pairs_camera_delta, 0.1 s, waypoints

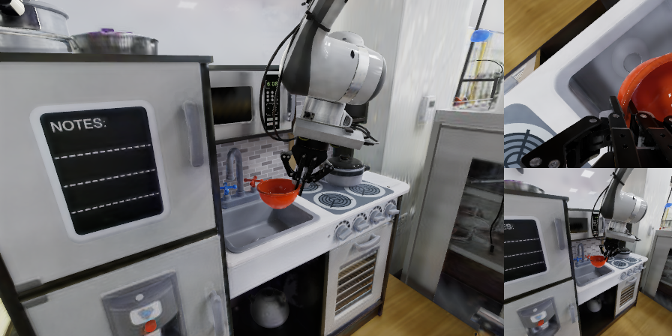R 114 54 604, -21 92 32, -97 -24 4, 8. Camera 325, -4 -95 -32

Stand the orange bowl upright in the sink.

position x=-38 y=+54 z=+16 rotation rx=+1.1 ry=-0.5 rz=-0.1 grip=-8
